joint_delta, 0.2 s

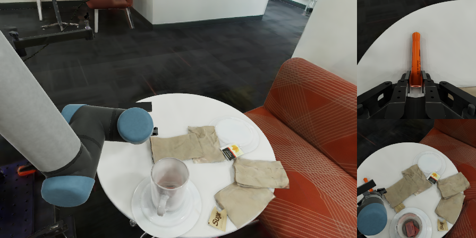R joints -202 -62 137 -159 -50 260, 463 125 25, 16 62 -77, 97 -26 0, 17. Camera 329 -390 577, 36 65 -67, 90 -42 8

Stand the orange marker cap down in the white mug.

R500491499509500500483
